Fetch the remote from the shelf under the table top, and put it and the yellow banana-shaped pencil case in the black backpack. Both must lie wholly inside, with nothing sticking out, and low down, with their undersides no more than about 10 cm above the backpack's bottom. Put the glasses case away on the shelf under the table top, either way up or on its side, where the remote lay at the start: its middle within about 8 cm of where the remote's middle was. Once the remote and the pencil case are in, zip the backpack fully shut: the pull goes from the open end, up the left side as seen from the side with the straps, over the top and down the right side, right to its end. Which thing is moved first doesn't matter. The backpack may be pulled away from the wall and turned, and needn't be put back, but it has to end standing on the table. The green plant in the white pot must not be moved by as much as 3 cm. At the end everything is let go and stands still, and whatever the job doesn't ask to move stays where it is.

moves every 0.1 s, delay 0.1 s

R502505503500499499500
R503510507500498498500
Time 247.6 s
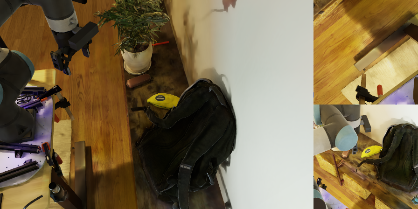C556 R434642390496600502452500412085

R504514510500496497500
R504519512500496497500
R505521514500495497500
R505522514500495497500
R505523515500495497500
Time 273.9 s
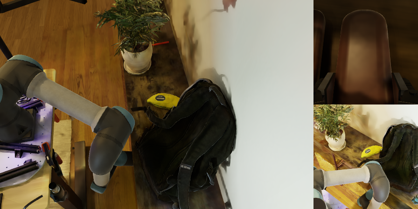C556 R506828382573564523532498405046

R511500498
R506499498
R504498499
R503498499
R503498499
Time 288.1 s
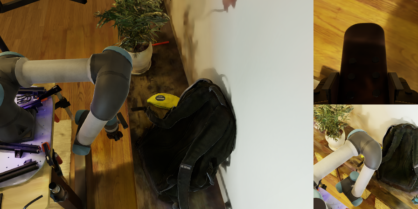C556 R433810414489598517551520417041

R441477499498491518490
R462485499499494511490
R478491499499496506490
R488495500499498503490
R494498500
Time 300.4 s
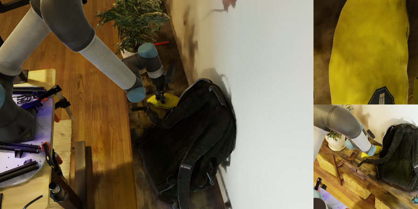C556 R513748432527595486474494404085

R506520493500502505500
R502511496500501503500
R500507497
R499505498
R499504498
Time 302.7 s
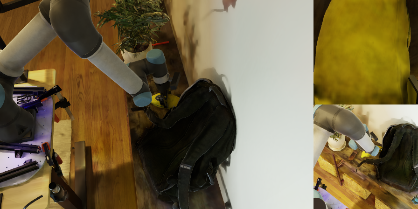C556 R514752431522596486472493404068

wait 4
R501498504500498500490
R502492512500491500490
R503483523500482500490
R504472536501471501490
R505463547501462500490
R504457553501457500490
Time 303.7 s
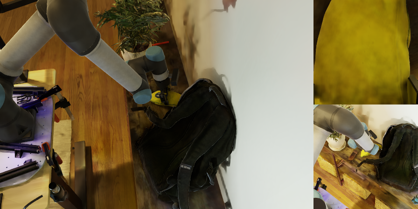C556 R514749435523597489485493401068

R503455555500456499490
R502458550500459499490
R502466540500468498490
R502476527500478499490
R502485517500487499490
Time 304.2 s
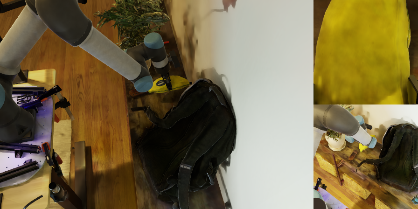C556 R514737450526597500526493404068

R502491509500493499490
R503494505500497499490
R503496503
R503497502
R503498502
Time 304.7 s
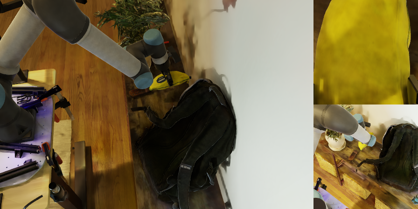C556 R514734453526597502534493406068

R502498501
hold
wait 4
R500502500500499500490
R501503503500495501490
R503506508499489501490
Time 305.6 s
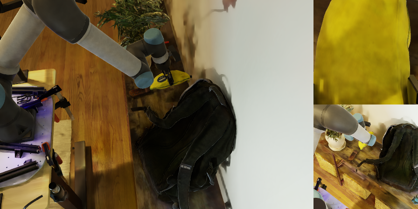C556 R515734453527596502534493406068

R505510514499483502490
R506515519498476503490
R507519525498469504490
R507523530498464504490
R508525533499459504490
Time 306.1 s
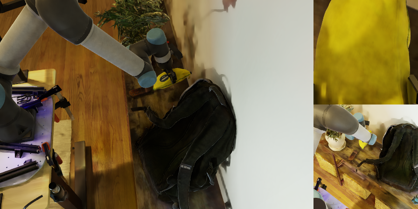C556 R517736458524597507555492417068

R508527536499456503490
R507528537500454502490
R506528538501453502490
R505528538501453501490
R504527536502454500490
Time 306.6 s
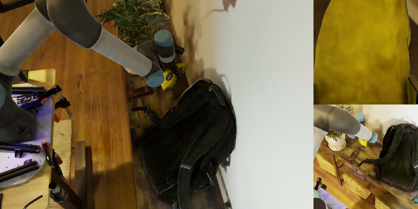C556 R520742468517597515584493446068

R503525534502457500490
R502523531503461499490
R501521527503466499490
R500518522502473499490
R499515516502480500490
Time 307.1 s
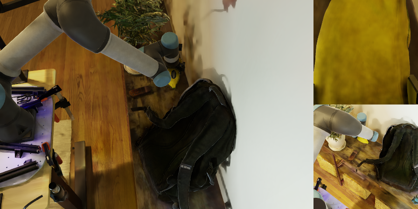C556 R521748479509597524599493489068

R499512510501487500490
R498509505501493501490
R498507502500496501490
R498506501
R498506500
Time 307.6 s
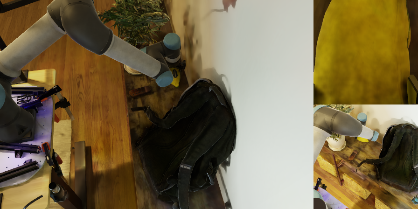C556 R521750481507596525600493500068

R498506500
R498504500
R499503500
hold
hold
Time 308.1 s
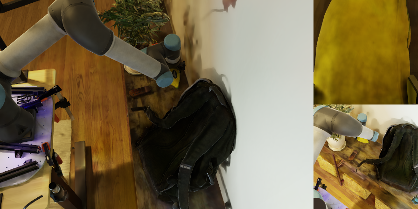C556 R521751481506597525600494501068

hold
hold
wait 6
R500498500500500499517
R500499500500500499517
R500499500500500500517
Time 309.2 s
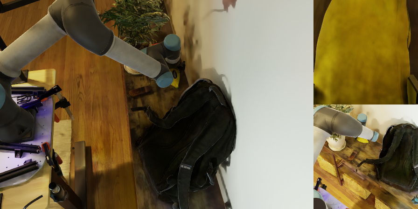C556 R521751481506597525600493500068

R499499500500500500517
R499499500500500500515
hold
hold
hold
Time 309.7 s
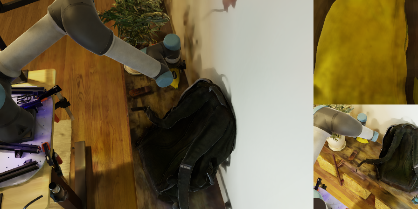C556 R521751481507596525600493500085

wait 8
R500496496
R500492492
R500487488
R500484485
R501482483
R501481483
R501480483
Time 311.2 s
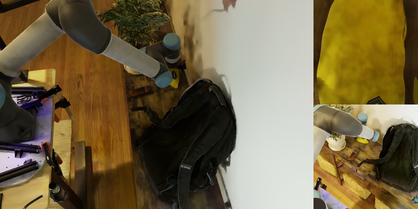C556 R521747478507597525600493500085

R501482485
R500482485
R500482484
R500481484
R500480483
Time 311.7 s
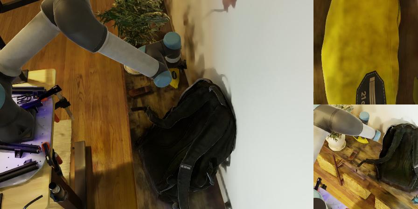C556 R521742473507597525600493500085

R501480483
R501480483
R501480483
R500482485
R500481485
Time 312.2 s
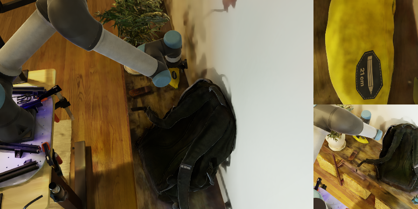C556 R521736469507597525600493500085

R500481486500499499500
R500479486
R500479486
R500478486499498499500
R500478486
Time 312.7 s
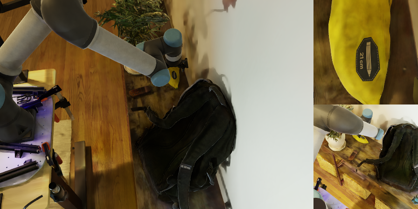C556 R521731465507597525600492501085

R500478486499498498500
R500480487
R500480487499498498491
R500479487499498498491
R500479487499498498491
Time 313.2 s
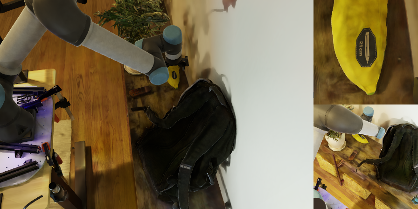C556 R521725462508597524600491503085

R500478487
R500478487499498498500
R500477487
R500477487499498498500
R500479488
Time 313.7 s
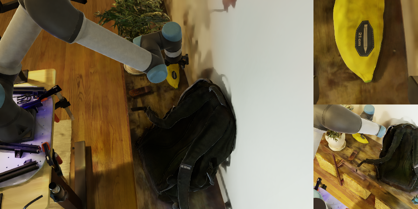C556 R521718458510597524599489505076

R500480488499498498500
R500479488
R500479487499498498500
R500478487499498498500
R500478487499497498500
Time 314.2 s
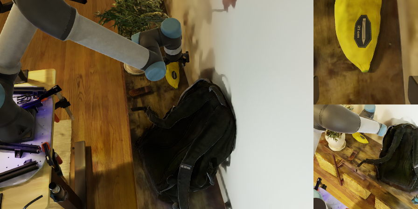C556 R520712455511597523599487507076

R500477486499497498500
R500477486499497498500
R500480488
R500480488499498498491
R500480488499498498491
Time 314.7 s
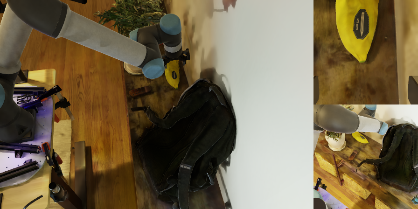C556 R520706451512597523598485510076

R500479487499498498491
R500478487
R500478487499498498500
R500477487
R500477487499498498500
